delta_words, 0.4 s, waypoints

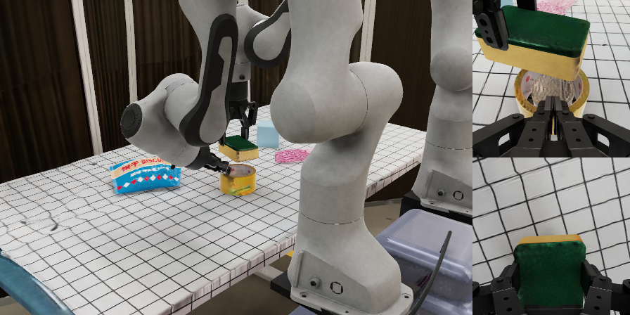R -6 428 1253, 1 100 0, 88 -1 48, 54. L -29 480 1166, 55 57 61, 75 0 -66, 2. Camera 549, 0 36 93, 100 0 0

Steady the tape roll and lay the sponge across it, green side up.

R left 3 down 6 near 22 ccw 16 close 40 L down 3 tipaway 0 close 1
